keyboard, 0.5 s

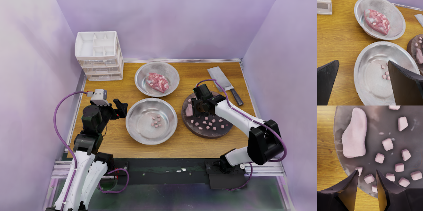R 215 873 446, -8 90 44, 99 4 10, 30. L -195 717 417, 24 25 94, 94 -30 -16, 86. Camera 965, 0 87 50, 100 0 0

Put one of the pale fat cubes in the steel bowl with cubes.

R> a13 f6 s10 x1
